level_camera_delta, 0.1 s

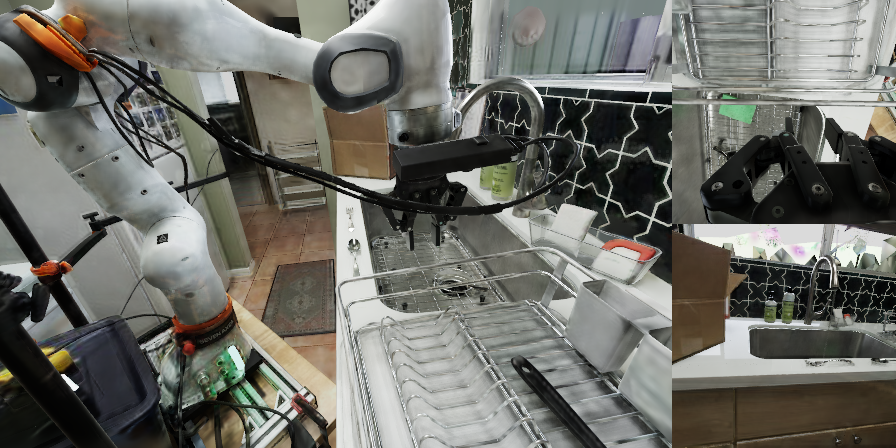R 114 263 440, 2 100 -2, -100 2 -9, 40. Camera 682, -6 44 90, 99 13 0

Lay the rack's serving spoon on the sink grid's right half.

R520492469502494503501
